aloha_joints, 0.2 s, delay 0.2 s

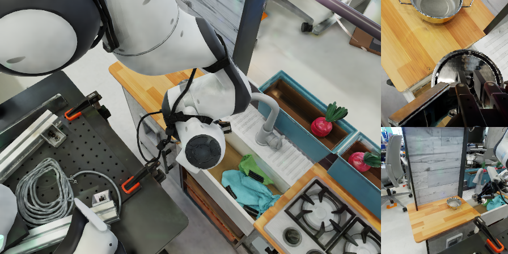R joints -12 49 -2 -115 100 148 10, 559 -86 70, 43 41 -81, 83 -53 17, 17. Camera 248 -392 881, 30 37 -88, 78 -63 0
[-0.217, 0.854, -0.043, -1.999, 1.749, 2.587, 0.179, 0.19]

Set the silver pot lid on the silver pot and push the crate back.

[-0.155, 0.800, 0.029, -2.032, 1.842, 2.688, 0.383, 0.00]
